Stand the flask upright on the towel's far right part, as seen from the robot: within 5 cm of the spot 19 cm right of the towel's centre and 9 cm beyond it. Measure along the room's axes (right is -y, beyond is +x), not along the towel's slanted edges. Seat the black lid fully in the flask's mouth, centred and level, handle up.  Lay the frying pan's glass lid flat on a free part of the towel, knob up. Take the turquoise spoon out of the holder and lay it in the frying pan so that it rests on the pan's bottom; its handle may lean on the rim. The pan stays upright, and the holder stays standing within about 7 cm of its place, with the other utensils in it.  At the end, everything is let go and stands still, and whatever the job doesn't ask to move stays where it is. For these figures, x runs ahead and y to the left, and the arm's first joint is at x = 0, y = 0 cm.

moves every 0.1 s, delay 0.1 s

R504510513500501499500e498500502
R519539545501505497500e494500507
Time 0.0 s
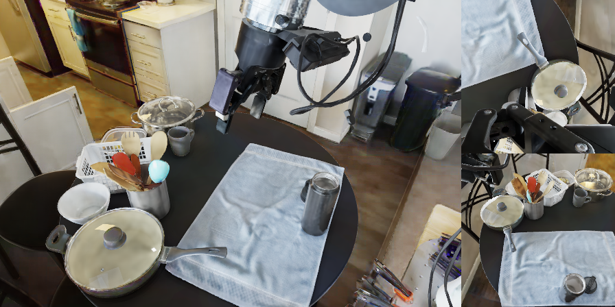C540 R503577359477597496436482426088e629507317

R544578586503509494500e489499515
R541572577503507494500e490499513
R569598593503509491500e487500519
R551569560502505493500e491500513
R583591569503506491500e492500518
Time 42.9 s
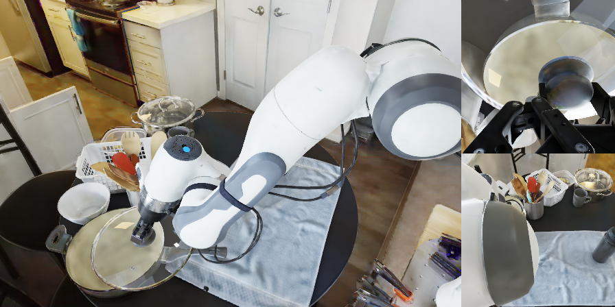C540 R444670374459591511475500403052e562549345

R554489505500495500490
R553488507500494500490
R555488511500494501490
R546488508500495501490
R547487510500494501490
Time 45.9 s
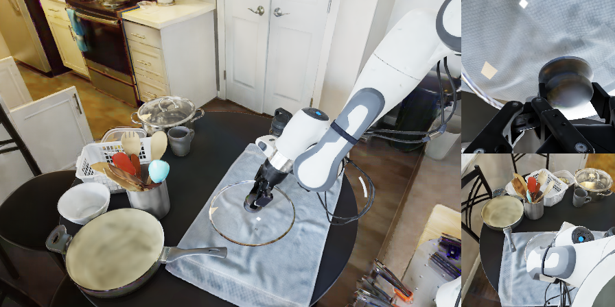C540 R516687412460592499497498400051e605543385

R491531500503498503490
R490527498502498503490
R490522498502498503490
R491511499503498503490
R492503500503499503490
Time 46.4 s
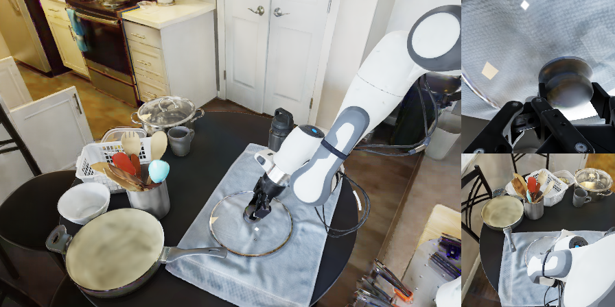C540 R515697412459591500497498400052e601550388

R495500497
R497499496
R498499496501499502526
R498499496501499502526
R498499496501499502526
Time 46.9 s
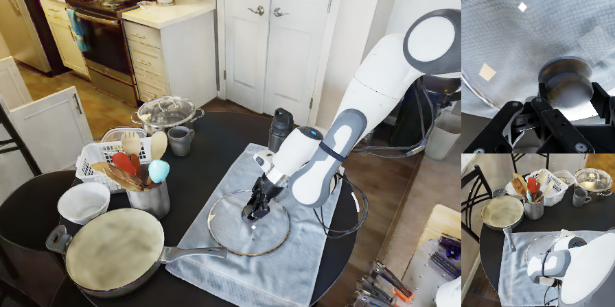C540 R514696413458591501497500400058e600552389

R500501494500499500520
R503502494500499499511
R504503495
R504502497
R504501498
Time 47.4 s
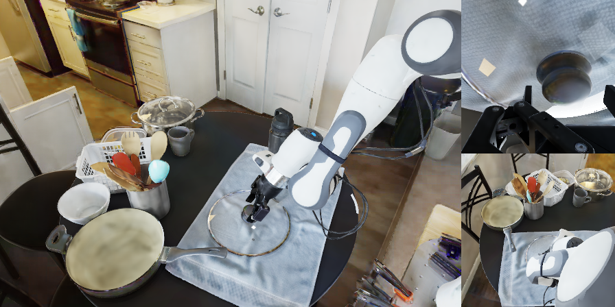C540 R513697411458591501498500400078e600552388

R503500499
R502499500
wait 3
R499480500
R497461500499501500500
R485442498498504498500
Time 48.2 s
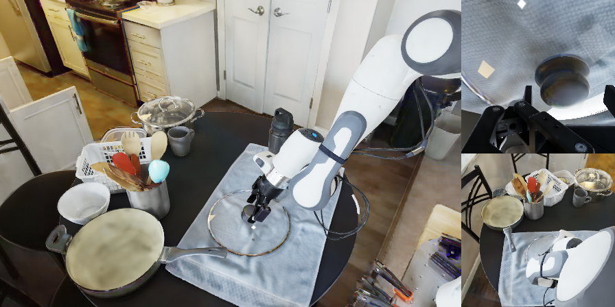C540 R513695412457590501499501400078e600549386

R476431495497507495500
R467428493496510491500
R460428489495512490500
R454430489495514490500
R451431491495515490500
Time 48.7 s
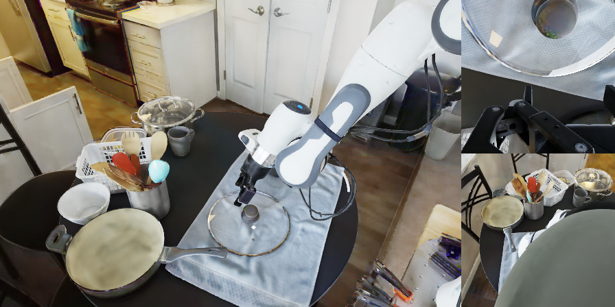C540 R500671410462593502490499400078e599536376

R450434493495515491500
R451436496495515491500
R450439499495515491500
R449441500494515491500
R449455502495512493472
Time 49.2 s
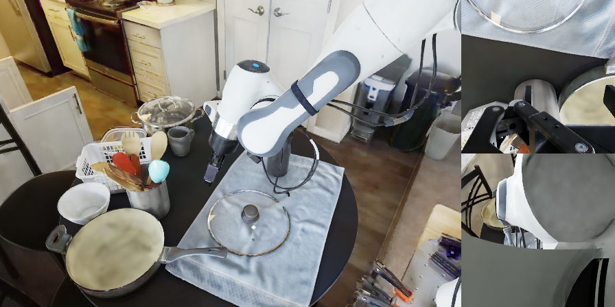C540 R481647407472596504476497403078e592529363

R451468504495510495472
R456482506495508496475
R461493507495507496485
R465502509496505497494
R469507509496504498500
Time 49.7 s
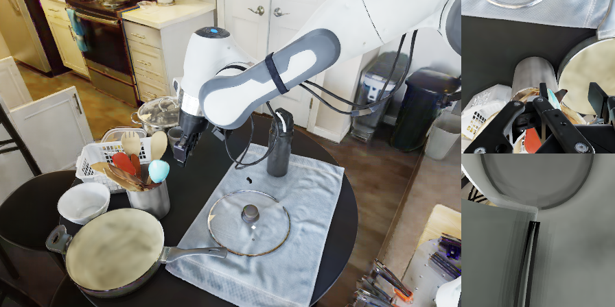C540 R467635407476597504469496405050e586531360

R473509509497504498500
R478509508497503498500
R481507508498503498500
R484506507498503498500
R486506507499503498500
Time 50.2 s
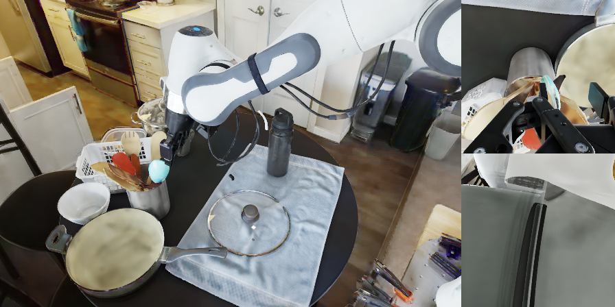C540 R459636408476597502469494405050e581537362

R487506507499503498500
R487506507499503497500
R490507506499503497500
R493507506499503497500
R495507506499503498500
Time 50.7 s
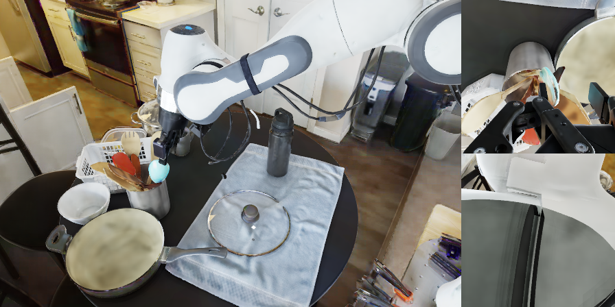C540 R456635409476597502469495405050e578540363

R497507505498503498500
R498507505499503498500
R499507505499503498500
R499506504499503498500
R498504502
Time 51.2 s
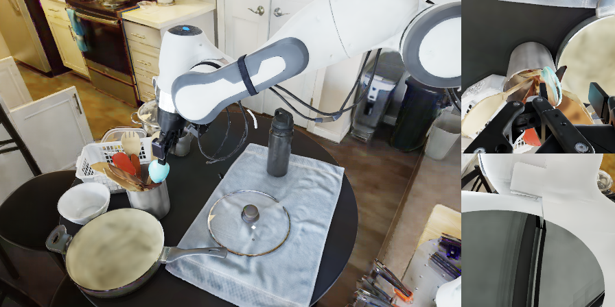C540 R456637410477597502467494406050e577541363

R498502501
hold
hold
hold
R502499500
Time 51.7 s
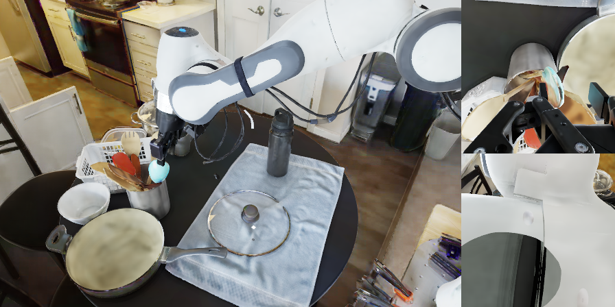C540 R455637410478598502465494406050e576544364

R502499500
R502499500
R502499499
R502499499
R502499499
R494509501
R487518503
R481527505
R476532506
R473535507
R473534508
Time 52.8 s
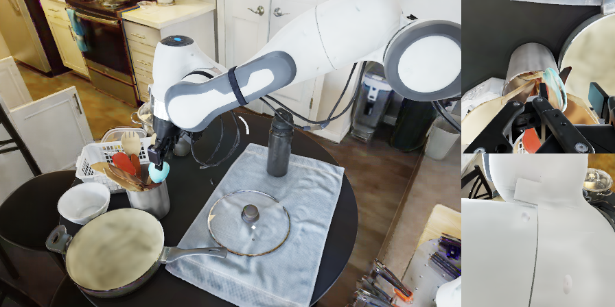C540 R451644411479598502466495406050e573548365

R478524507
R484515506
R490506506
R493501505
R495500504500500500460
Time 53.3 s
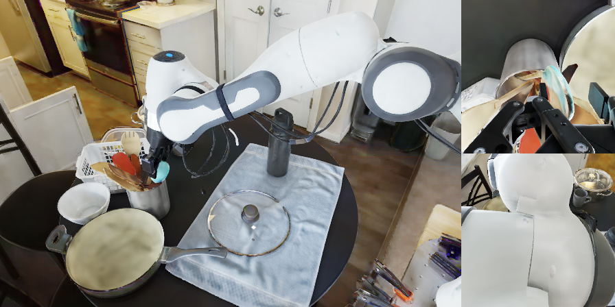C540 R447650412478598502466494406050e568556365

R496501503500500500460
R496503501500500500460
R497504501500500501463
R499503500500500500472
R500501501500500500481
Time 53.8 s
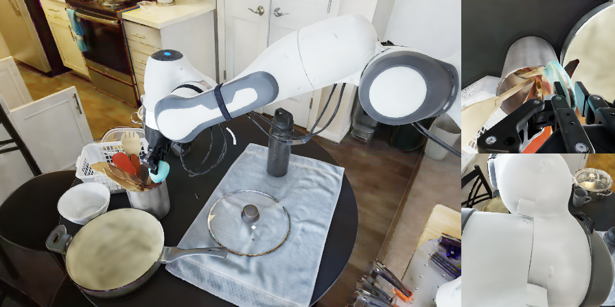C540 R446651412479598502466494406010e568558365

R500500500500500501489
R500500500500500501490
R500500500500500501490
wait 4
R504490496
R509481492
R515470488
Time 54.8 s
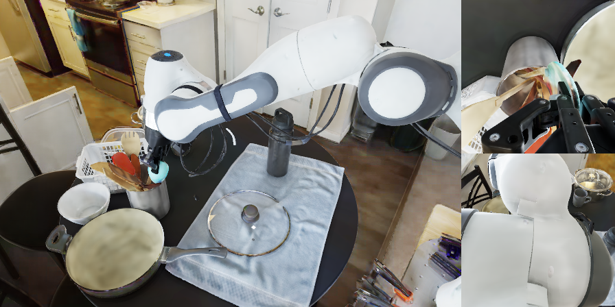C540 R445650412478597502466494406010e568556365

R520461484
R529446477
R536437471
R542430465
R538447470497500498490
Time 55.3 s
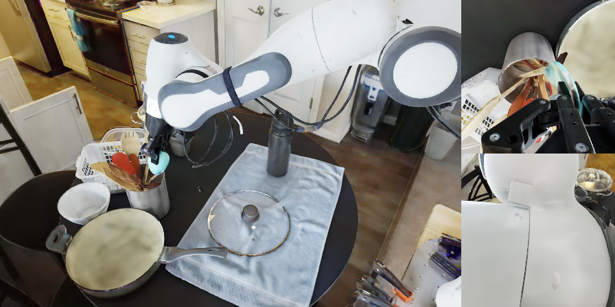C540 R449634409475597504466495406010e574545362

R542448468497500497490
R544447466497500496490
R547441463497500497490
R549434462498500497490
R542451469498500497490
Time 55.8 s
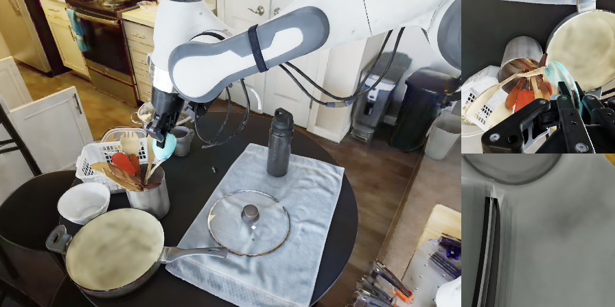C540 R458614401475597503466494406010e584530355

R543450469499500496490
R541455469498499497490
R540453468498499497490
R533465474498499497490
R527478481498498497490
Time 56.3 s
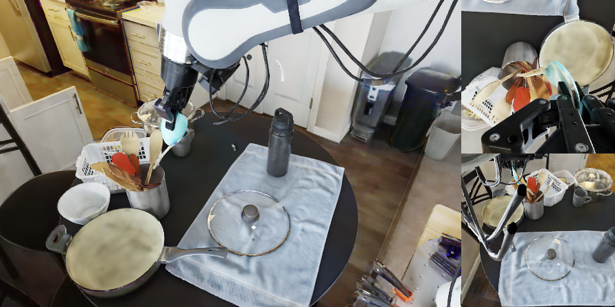C540 R467596393476597504464495407010e593520347

R520491486498498498490
R515499489497498498490
R512500490497498498490
R510498490498497499490
R509496492499498499490
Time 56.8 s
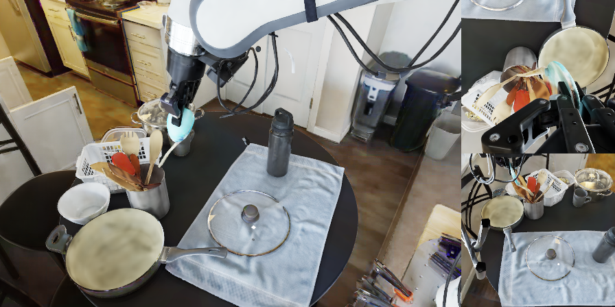C540 R470595391477597503465494407010e597517344

R507495494
R505496496
R502498498
hold
R499502501
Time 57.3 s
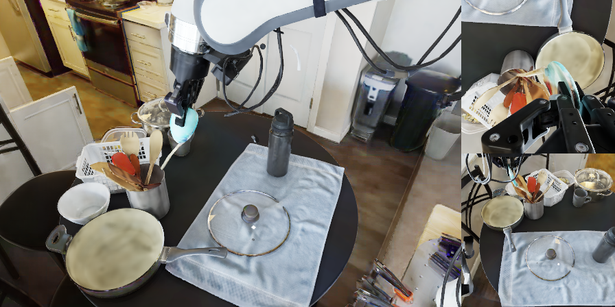C540 R473594389478598502466494406010e598516343

R498502502
R498501502
R497500501
R497500501
R497500501
R497500501
R497500501
R494505492501494503490
R491510484502488506490
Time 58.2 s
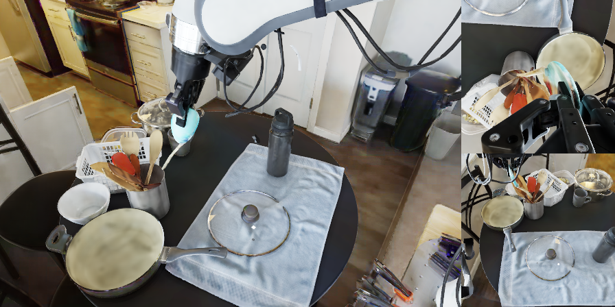C540 R473594389478598502467495406010e598516343

R488516475503482509490
R490521469505479510490
R489524467505478511490
R488525467506478511490
R493518477505484508490
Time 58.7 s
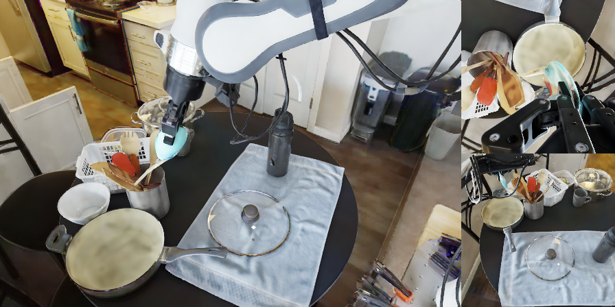C540 R465602378466594497493495400010e598516342

R488520483504487507490
R481522486503488507490
R472526485503487507490
R475523488501490506490
R470526490500492505490
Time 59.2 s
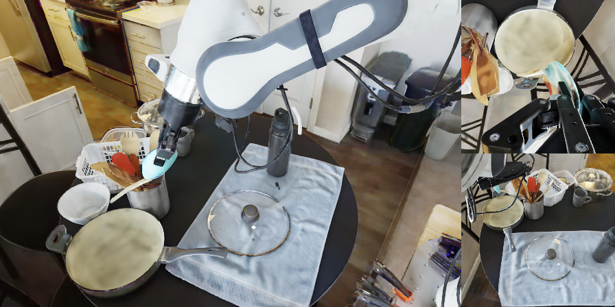C540 R459610372459591495510499400010e595518344

R465526492500493505490
R458527493501492505490
R462522495501494504490
R459524496501494504490
R457526498501494504490
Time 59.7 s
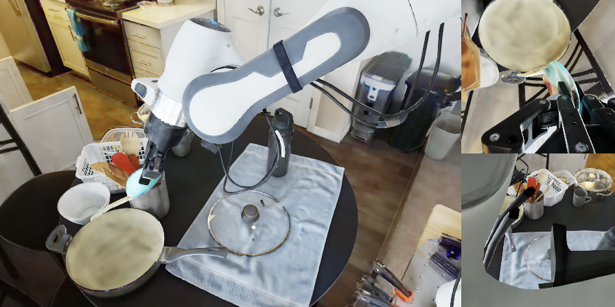C540 R450619368456589490518498402010e588524350

R453528498501493504490
R460524499501494503490
R458526499501494504490
R456528499502494504490
R452530498502494504490
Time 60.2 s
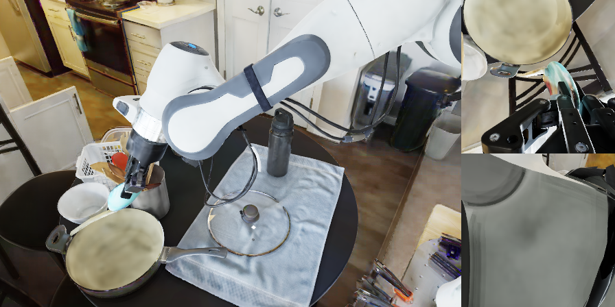C540 R439627366454588486525497403010e579534355

R459526499502495503490
R459530498502495503490
R460533499502495503490
R458537499502495504490
R465532500502496503490
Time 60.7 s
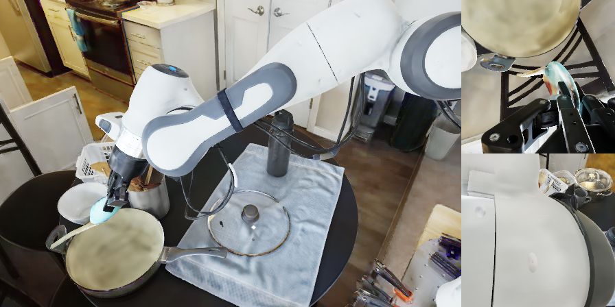C540 R427637364452586482531497405010e570546358

R470537500502497502490
R474542501503497502490
R476547501503498502490
R479540501503498502490
R488542503504499502490
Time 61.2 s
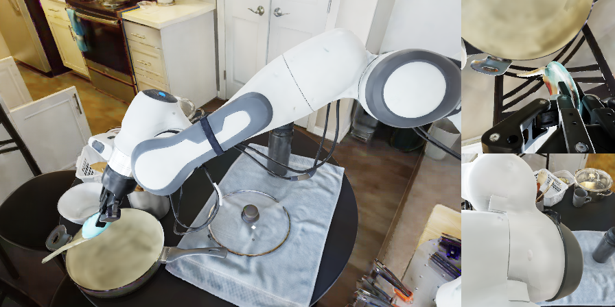C540 R421652363451585479534497406010e563559359

R496543505504499501490
R502542507504500501490
R507544508504500501490
R512546508503499501490
R517546507503499499490
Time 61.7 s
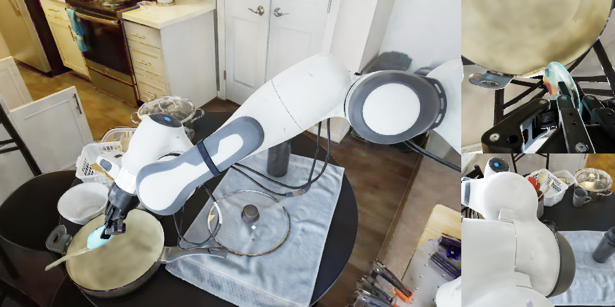C540 R421664366448583480534499406010e561567361

R520553506502499498490
R521558504502499497490
R520557502502499497490
R516561500502499497490
R512563499502499497490
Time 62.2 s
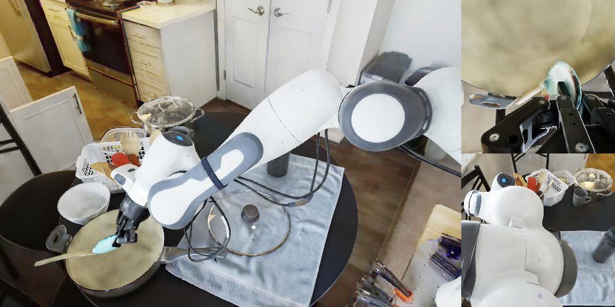C540 R425678367448583481534499406010e560574363

R509552498502499497490
R504548498502499497490
R500545498502499498490
R496546497503499498490
R494548495503499498490
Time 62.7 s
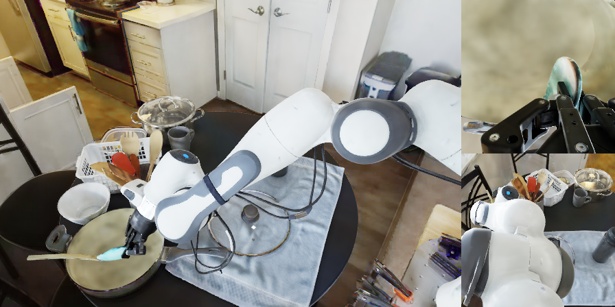C540 R426690368449584480534498406010e559582363

R495540495503499498490
R496532494503499498490
R498523495503498498490
R499518496503498498490
R500515496503498498540
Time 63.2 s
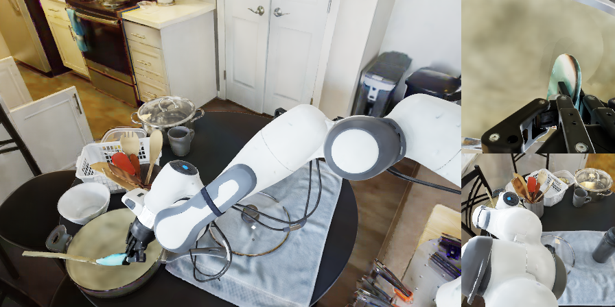C540 R425696368448583480533498406010e558588362

R500514496503498498540
R501513495502499498539
R499507498502500499530
R498501501501501499521
R498496503500501500513
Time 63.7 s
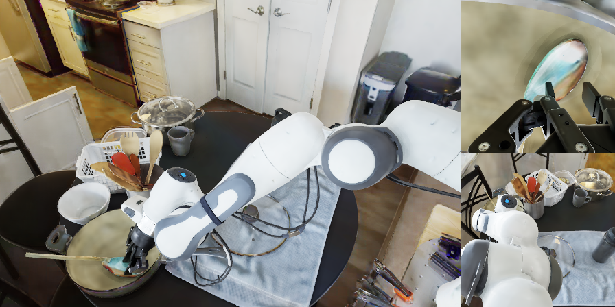C540 R425700366450585481536501407046e557591360

R499495503
R501497502
R503499500
R503500499
R503500499
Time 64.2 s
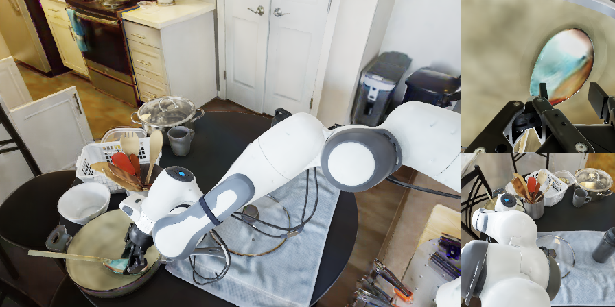C540 R425699367450585482535501406050e557591360

R503499499
R503499498
R502499498
R507484499
R512467501
